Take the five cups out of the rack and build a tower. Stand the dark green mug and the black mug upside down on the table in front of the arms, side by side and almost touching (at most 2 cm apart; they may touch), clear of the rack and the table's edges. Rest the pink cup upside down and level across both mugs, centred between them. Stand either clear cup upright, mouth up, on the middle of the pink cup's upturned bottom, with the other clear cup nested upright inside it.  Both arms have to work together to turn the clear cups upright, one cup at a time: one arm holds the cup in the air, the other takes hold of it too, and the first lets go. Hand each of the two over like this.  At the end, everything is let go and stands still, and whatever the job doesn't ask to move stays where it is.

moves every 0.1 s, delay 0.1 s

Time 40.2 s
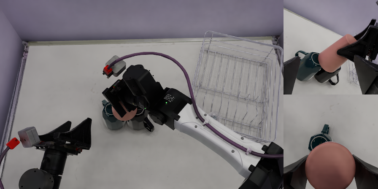C564 R483682338440560553566500575069 L454669313513496599577438487088

R500499500500499500521
R500498500500499500520
hold
R501503498
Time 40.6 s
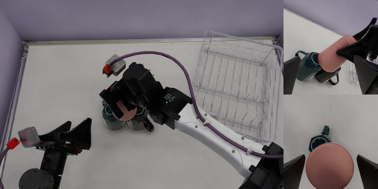C564 R482681338440559553566500575088 L454669313513496599577438487088

R501504498
R501503498
R509499492
R516495485
R529489474497502498500
R540479465496504499500
R553473465491514501500
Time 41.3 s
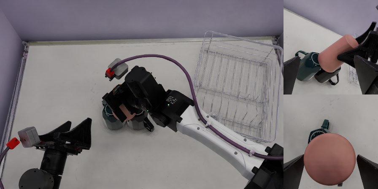C564 R486682335441562552566500575088 L454669313513496599577438487088

R563478468485524502500
R570497477477535501500
R575516487470543499500
R578529492466548497500
